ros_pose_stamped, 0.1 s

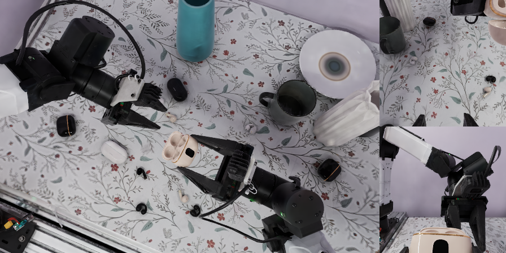R 279 19 234, 2 98 20, 100 -2 2, 54. L 333 112 176, 2 -87 -50, -100 -4 1, 34. Camera 185 -14 757, 25 10 -96, 37 -93 0
right_pose: {position: {x: 0.2788, y: 0.0194, z: 0.2344}, orientation: {x: -0.449, y: -0.447, z: -0.556, w: 0.537}}
right_gripper: {position: 0.0539}
left_pose: {position: {x: 0.3327, y: 0.1121, z: 0.1756}, orientation: {x: 0.626, y: -0.599, z: 0.356, w: 0.351}}
left_gripper: {position: 0.0340}

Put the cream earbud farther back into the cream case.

right_pose: {position: {x: 0.2787, y: 0.0193, z: 0.2346}, orientation: {x: -0.449, y: -0.447, z: -0.556, w: 0.537}}
right_gripper: {position: 0.0495}
left_pose: {position: {x: 0.3504, y: 0.1143, z: 0.1305}, orientation: {x: 0.673, y: -0.629, z: 0.276, w: 0.275}}
